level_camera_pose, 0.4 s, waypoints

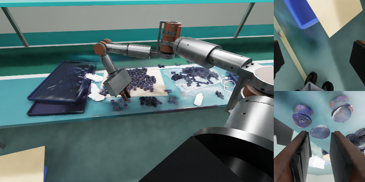R -53 519 504, 41 88 -24, 49 0 87, 19. L -657 617 50, -15 97 19, 24 -15 96, 72. Base. Head -35 43. Camera 582, 0 68 73, 100 0 0
R487630376541588476549500587019 L336654263485597519524485596072 B500500500 E500500

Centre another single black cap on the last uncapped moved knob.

R484630371543587474552500586013 L336654263485597518524486596072 E501500
